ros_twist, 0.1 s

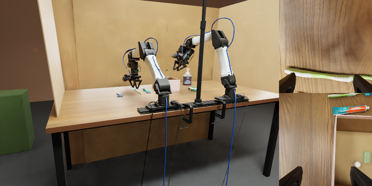R 373 -61 192, 2 64 -76, 100 -6 -2, 61. L 462 259 52, -3 -1 -100, 99 14 -3, 70. Camera -877 726 337, 91 -34 -23, -35 -94 0

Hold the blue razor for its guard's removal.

right_twist: {linear: {x: -0.082, y: 0.001, z: 0.040}, angular: {x: 0.48, y: 0.07, z: 0.11}}
right_gripper: {position: 0.062}
left_twist: {linear: {x: -0.028, y: 0.115, z: 0.001}, angular: {x: 0.00, y: 0.04, z: 0.56}}
left_gripper: {position: 0.071}
